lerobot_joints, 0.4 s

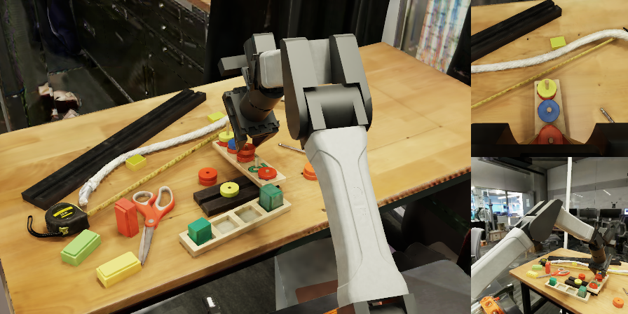R joints -7 145 118 -25 -10 -9, 591 -56 54, 61 9 -78, 10 -99 -4, 33. Camera -289 263 669, 78 -26 -57, -32 -95 0
{"j1.pos": -7.5, "j2.pos": 144.9, "j3.pos": 117.5, "j4.pos": -25.2, "j5.pos": -9.9, "j6.pos": -9.1, "grip.pos": 45}

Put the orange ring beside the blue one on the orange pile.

{"j1.pos": -10.2, "j2.pos": 134.0, "j3.pos": 112.2, "j4.pos": -21.6, "j5.pos": -12.8, "j6.pos": -13.2, "grip.pos": 38}
